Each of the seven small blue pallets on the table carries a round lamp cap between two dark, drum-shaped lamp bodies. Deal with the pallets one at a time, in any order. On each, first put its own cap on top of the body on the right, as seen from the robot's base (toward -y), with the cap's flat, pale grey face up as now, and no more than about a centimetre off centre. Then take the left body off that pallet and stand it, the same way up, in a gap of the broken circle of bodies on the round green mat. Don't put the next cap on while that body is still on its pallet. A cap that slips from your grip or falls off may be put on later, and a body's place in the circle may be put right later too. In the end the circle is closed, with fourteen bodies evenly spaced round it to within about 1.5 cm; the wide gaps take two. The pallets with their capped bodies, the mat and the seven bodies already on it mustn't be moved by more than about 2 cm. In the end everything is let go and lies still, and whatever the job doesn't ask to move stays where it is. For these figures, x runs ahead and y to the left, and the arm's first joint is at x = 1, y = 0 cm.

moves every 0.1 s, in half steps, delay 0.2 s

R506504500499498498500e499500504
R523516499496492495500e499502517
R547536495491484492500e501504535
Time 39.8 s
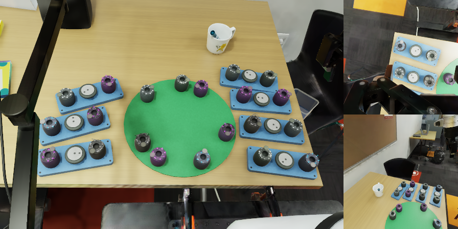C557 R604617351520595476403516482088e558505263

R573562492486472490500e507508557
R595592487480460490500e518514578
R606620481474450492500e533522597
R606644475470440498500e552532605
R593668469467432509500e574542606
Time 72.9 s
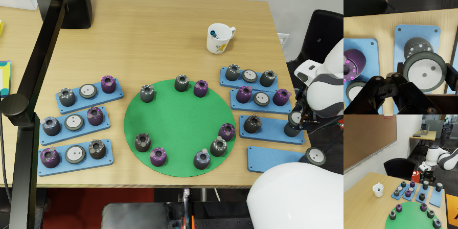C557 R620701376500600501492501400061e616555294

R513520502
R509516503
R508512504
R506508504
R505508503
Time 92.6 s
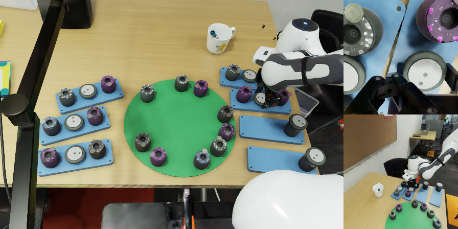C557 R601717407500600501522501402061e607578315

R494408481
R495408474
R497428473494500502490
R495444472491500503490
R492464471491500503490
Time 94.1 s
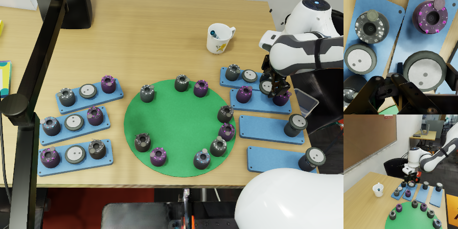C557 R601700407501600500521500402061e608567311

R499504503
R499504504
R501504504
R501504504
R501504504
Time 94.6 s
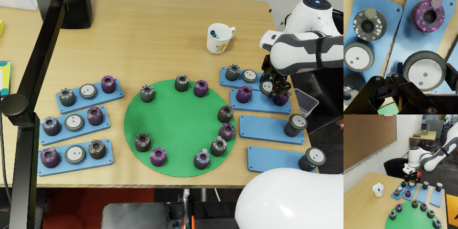C557 R600700406500600500522500403061e609566310

R501504504
R501504504
R501504504
R532502506
R555502507
R568502509
R568508509
R556514511
R542516513
R534518512
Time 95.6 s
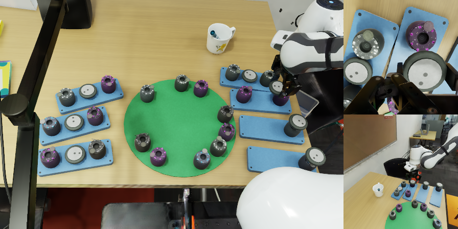C557 R611699406500600501522501402061e611568309

R527516512
R520514510
R518514509
R517518507
R516520505
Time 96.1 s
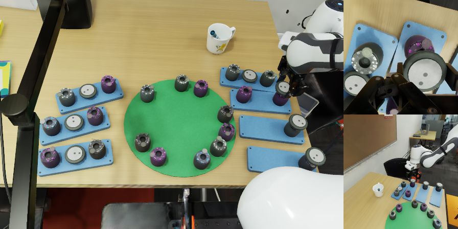C557 R615701407500600501522501403061e612570308

R518522504
R516520503
R512516504
R508512506
R506508506
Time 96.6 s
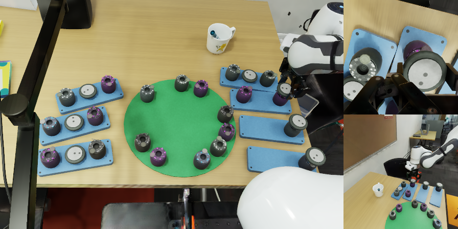C557 R617703407500600501522501403061e612572309

R506508504
R506506504
R504506505
R501506504
R501504504
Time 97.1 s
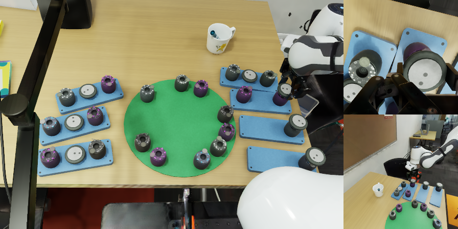C557 R618704407500600501522501402061e612573309

hold
hold
hold
hold
hold
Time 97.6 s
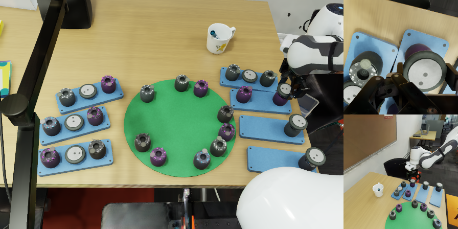C557 R618704408500600500522500402061e612574309

hold
R499500498500500500521
R499500498500500500521
R499500498500500500521
R499500498500500500515
R472490497500504500507
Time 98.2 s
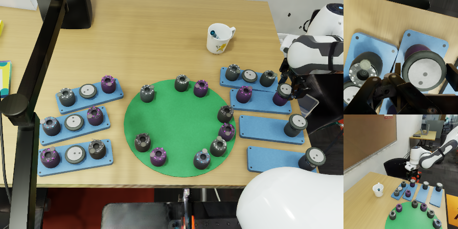C557 R618704408500600500522500402075e611574310

R443480494500510500500
R437478494500510500500
R423476496500524500500
R418476500502536499500
R409480499502546499500
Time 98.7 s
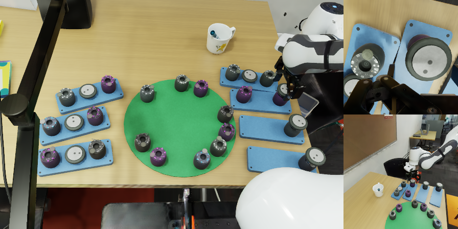C557 R611704408500600499518499402082e610573311

R405484500504550499500
R431488496503538497500
R441490495503536497500
R451492493503534497500
R453494493504532499500
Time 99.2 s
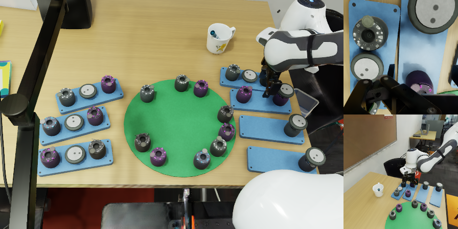C557 R596703410499600498494498400082e605570315

R459494493504526499500
R466494493504524499500
R470496493504520499500
R475496494506518498500
R477496495506516498500
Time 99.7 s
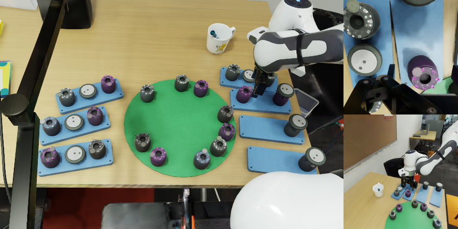C557 R589704410499600498479498402082e603569317

R477496495503516497500
R479496494503516497500
R479494494503514497500
R484492495504512499500
R490490495506508498500
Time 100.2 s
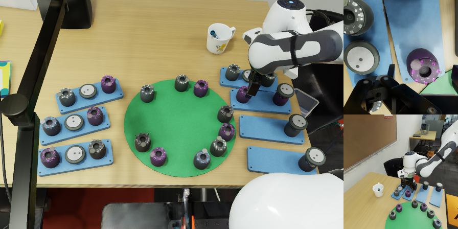C557 R585705410500600498471498404082e601569318

R494490496506506498500
R496490493506504498500
R496490493
R496490493
R496490493
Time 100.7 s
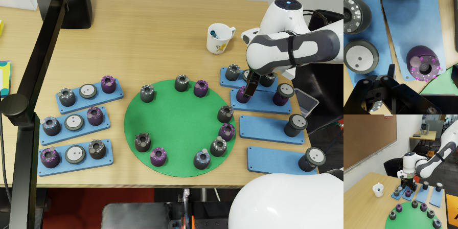C557 R584706410500600499469499405082e600568319

R498492494
R499494498
hold
hold
R501504502
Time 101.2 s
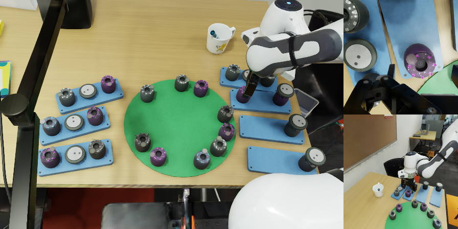C557 R584704409500600500468500405082e600566318

R501504502
R501504502
R499504503
R499504503
R499504503
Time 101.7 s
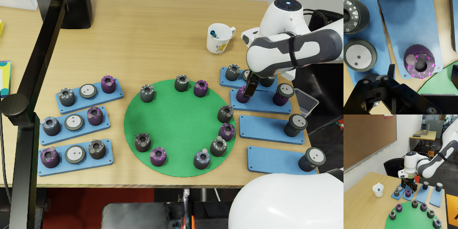C557 R584704409501600500468501405082e600567318

R499504503
R500524506
R499544509
R500564506
R498576507
R499562509
R500540513
R503520516
R506508517
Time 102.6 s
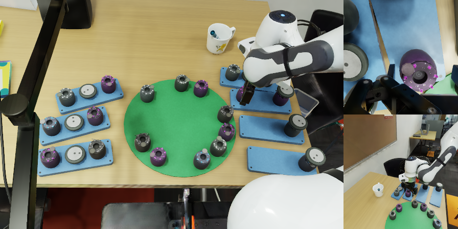C557 R583714407500600500468500405082e599571320

R505504515
R503504509
R499504504498500501460
R498504501498500501460
R499502498498500501460
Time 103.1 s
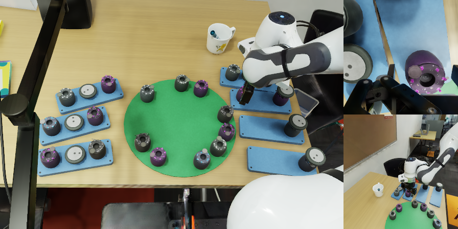C557 R584714409501600501468501405079e599573321

R499500496498500501460
R501498496498500501460
R501498496498500501460
R499480490498500501460
R497462486498500501460
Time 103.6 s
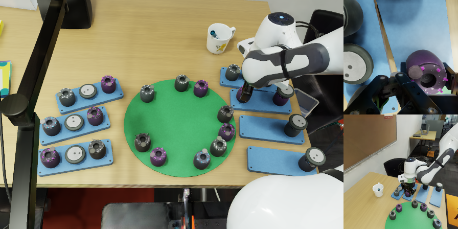C557 R584715409501600501467501405052e599574321

R499436484
R500414481
R501408478
R500410475
R499428477
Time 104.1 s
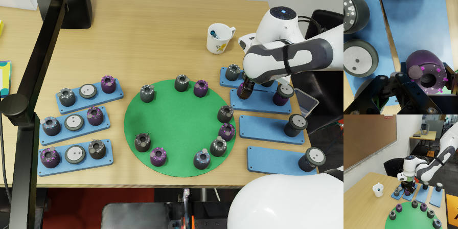C557 R584708411501600502468502405052e600571320

R497446480
R497464480
R497476478
R496482476
R496484476
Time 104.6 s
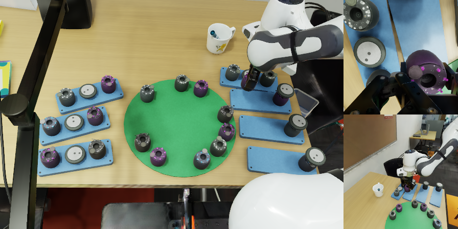C557 R584700412501600502467502406052e600565318

R496484476
R497484478
R498484482
R499486485
R499490492
R499496496
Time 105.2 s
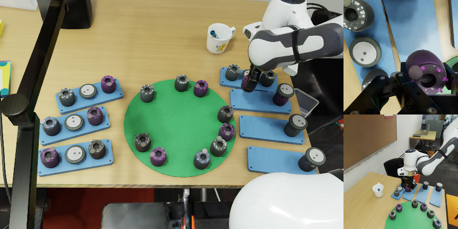C557 R584699409500600500467500406052e600563317

hold
R499504503
R499504504
R499504504
R500504506
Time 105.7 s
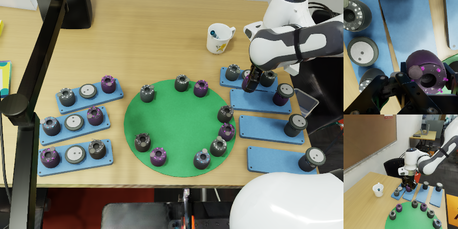C557 R584698408500600500468500405052e600561317

R500504506
R500504506
R500504506
R500504506
R484500501
R465494497
R439500493500508500490
R416508490500518500490
R409520486499528498490
R409530486501534497490
R420546487503538497490
R434556491505538496490
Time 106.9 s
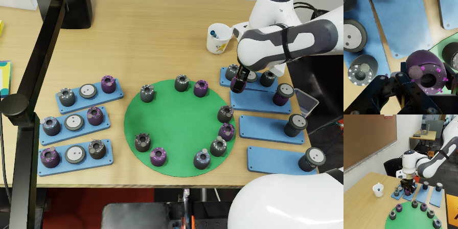C557 R570699407499600498459498409052e596562319

R456548494506530498490
R472550499506524498490
R484546503506520498490
R492546507506516498490
R493544511508514497490
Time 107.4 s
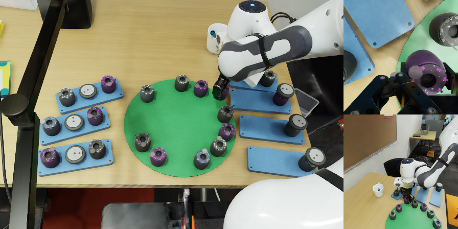C557 R560707404499600497443497418052e590564324

R492538515508512497490
R494532515508508497490
R496530512508506497490
R499528511507504496490
R501528508507502496490
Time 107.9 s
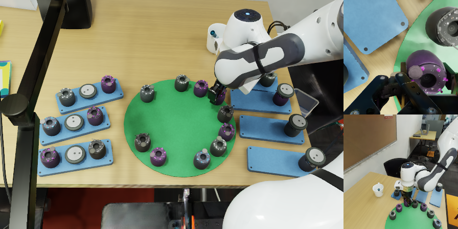C557 R558713404499600497439497421052e589568326

R501528508506502498490
R499524511506502498490
R500518513506502498490
R500514513508502497490
R500510513508502497490
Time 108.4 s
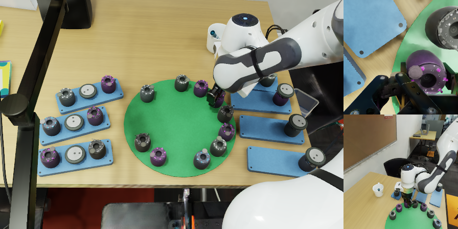C557 R558716403499600497438497421052e589569326

R500510513508502497490
R501510510506502498490
R501508508
R500506506
R499504504
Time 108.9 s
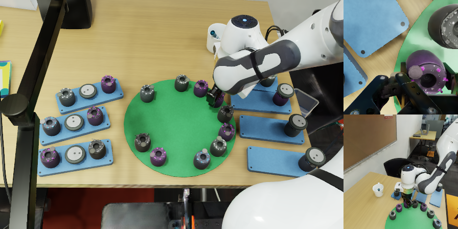C557 R558716404500600499438499422052e588570327

hold
hold
hold
hold
R500500500500498500530
R499500498500498500530
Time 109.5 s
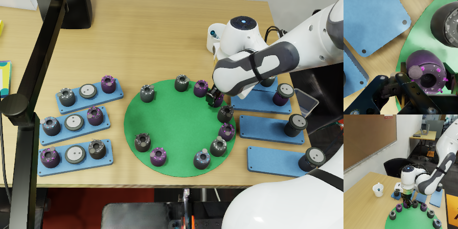C557 R558717405500600500437500422052e588571327

R499500498500498500530
R499500498500500500523
R504464494500496500515
R508428491500492500506
R523412505500484500500
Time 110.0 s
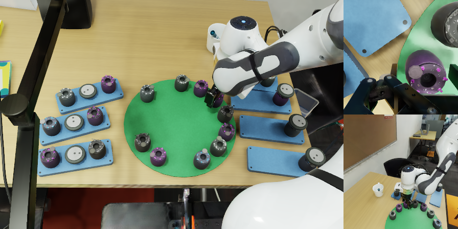C557 R558717405500600500438500422082e589570327

R541404514498478501500
R560418520496474499500
R568438526492472501500
R550460517492478501500
R549474526492478501500
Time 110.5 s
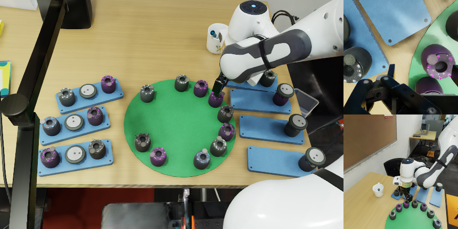C557 R565704412501600504447504415082e591566324

R551482533492476503500
R557486544491472503500
R564490552491472505500
R568496557492472507500
R565502556494472508500
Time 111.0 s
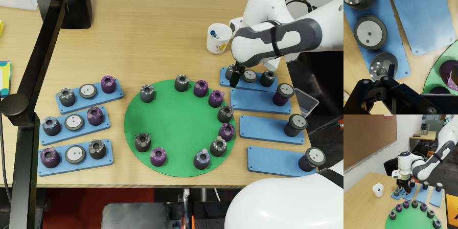C557 R577700419504600503461504408082e593567323

R545506540494480508500
R537508534494482508500
R529510528492484509500
R526508527492486509500
R523506524492488509500
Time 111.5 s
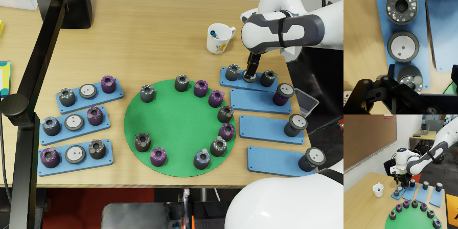C557 R588700428504600503474504404082e594575324

R514504516494490508500
R508510510494492506500
R502512506494492506500
R501516504494492506500
R501516504494492506500
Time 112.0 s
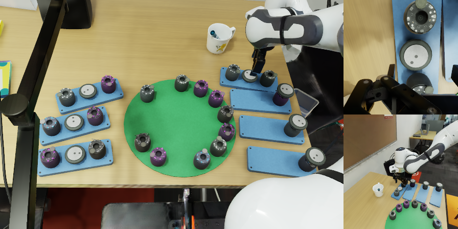C557 R592701432503600503479504402082e593580325

R503516503494492506500
R504514501494492506500
R502510499494494506500
R499506496494496506500
R498502494494498506500
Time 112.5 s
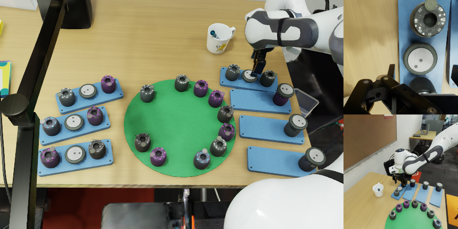C557 R593704434503600503483504401082e592584326

R496498493492498507500
R496498493492498507500
R496498493494500506500
R494498496496500506500
R497500497
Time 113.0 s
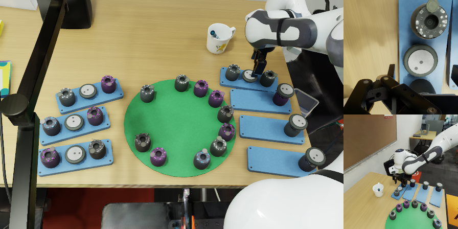C557 R594704433502600501484502401082e592585326

hold
hold
hold
hold
hold
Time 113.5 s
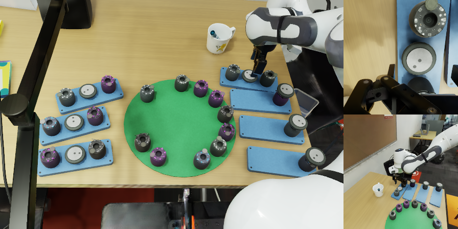C557 R593705433500600500484500401082e592587327

hold
R501528504
R503558508
R503558508
R501566504
R503566501
R505546503
R506528506
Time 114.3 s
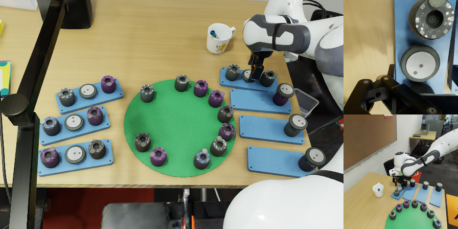C557 R592714432498600499483498401082e590592327

R508512512504498494500
R509502514504498494500
R509500514504498494500
R508502510505498496500
R504502505503500497460
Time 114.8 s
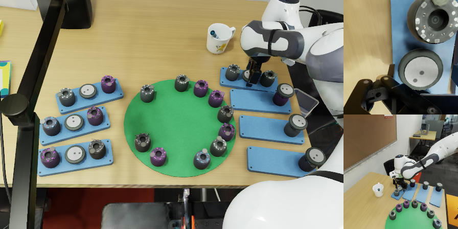C557 R593717432499600499484498401082e589596328

R503502501501500497460
R502502499500500500460
R500500500500500500460
R500500500500500500460e497492503
R500500500500500500460
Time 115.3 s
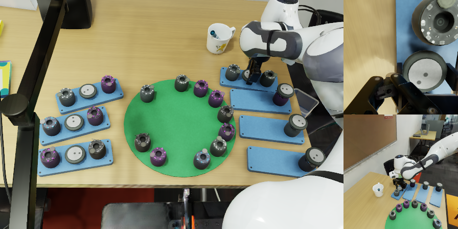C557 R593717433500600500484500401062e588596328

R498480494500500500460
R496464489
R495438485
R495418479
R496412476
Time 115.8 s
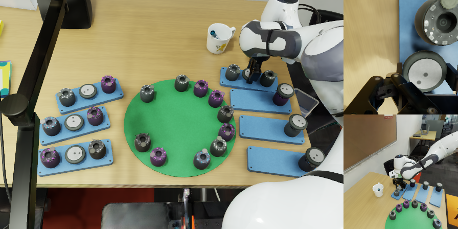C557 R593715434501600502485502401062e588594328

R495416474495504504490
R492434477495504504490
R490452478493504504490
R487470475493504504490
R487482473491504505490
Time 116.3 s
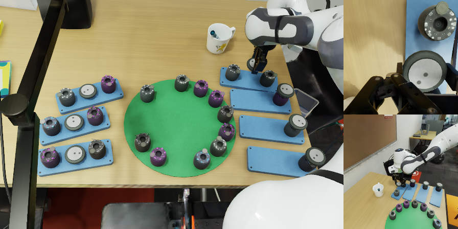C557 R595703436502600504485504401062e590586328

R486486471491504505490
R487486473491504505490
R487486473493504504490
R487486473493504504490
R490486476493502504490
R494488483
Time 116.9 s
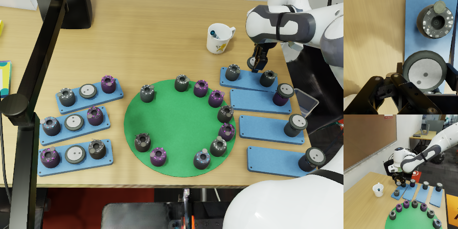C557 R594702435501600502485502401062e591584327

R499490490
R499496496
hold
R499504503
R501504504
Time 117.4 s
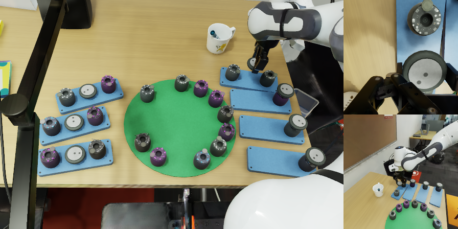C557 R593700432500600500484500401062e592581326

R502504506
R502502506
R502502506
R502502506
R502502506
R502502506
R529502499502504499490
R551502493
R564502489502506499490
R566506488
R556510490502504499490
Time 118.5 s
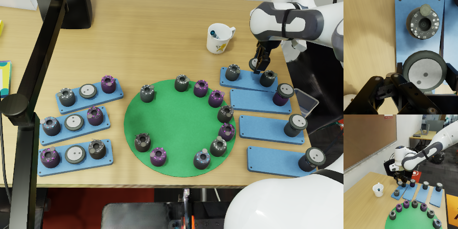C557 R597700432500600500482500402062e593581325

R544512494
R533512497502500499490
R526512502
R516512505
R515516506
